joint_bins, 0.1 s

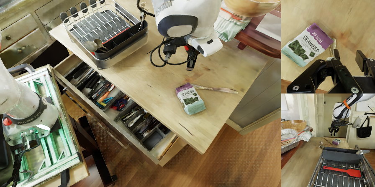R joints 12 27 -26 -109 18 140 21, 650 -134 157, 13 -1 -99, 69 72 8, 33. Camera 242 -433 778, 22 40 -89, 88 -48 1

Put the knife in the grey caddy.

127 131 128 129 128 133 127 97
